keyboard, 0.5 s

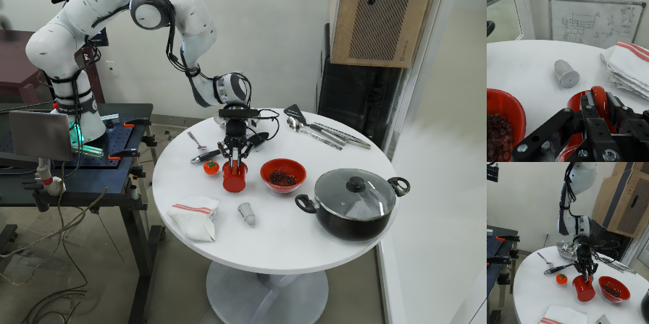R -27 823 1031, -2 41 -91, -100 0 2, 13. Camera 924, 0 62 79, 100 0 0

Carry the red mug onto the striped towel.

> x13
